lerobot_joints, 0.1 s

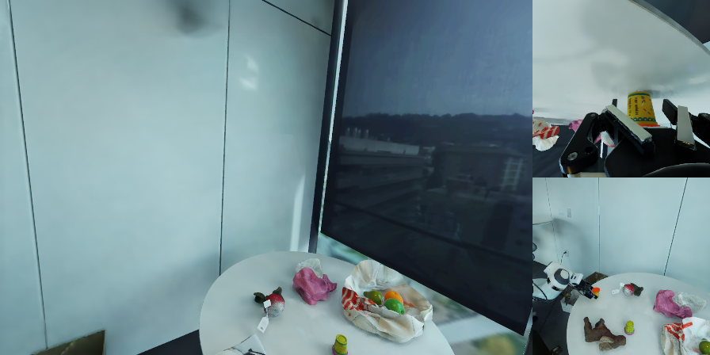R joints 96 81 -54 -102 19 158 86, 562 371 18, 64 -37 -67, 50 87 0, 76. Camera -5 544 702, 94 -32 -15, -31 -95 8
{"j1.pos": 96.2, "j2.pos": 80.7, "j3.pos": -54.0, "j4.pos": -102.1, "j5.pos": 18.9, "j6.pos": 157.8, "j7.pos": 85.9, "grip.pos": 86}

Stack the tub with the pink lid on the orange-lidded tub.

{"j1.pos": 96.7, "j2.pos": 80.1, "j3.pos": -54.1, "j4.pos": -102.8, "j5.pos": 18.8, "j6.pos": 157.7, "j7.pos": 85.7, "grip.pos": 86}
